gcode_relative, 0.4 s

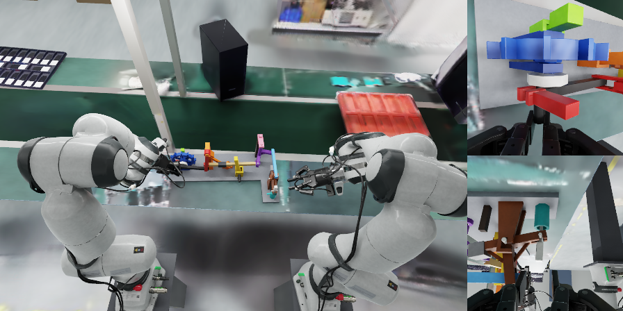R 373 -255 154, -5 86 -50, -100 -7 -2, 34. L 433 264 92, 6 -51 -86, 5 -86 51, 14. Camera -132 6 1185, 53 0 -85, 4 -100 2

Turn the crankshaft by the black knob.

T2 G91 G1 X0.6 Y-8.0 Z7.1 A0.0 B0.0 C0.0 S0.2
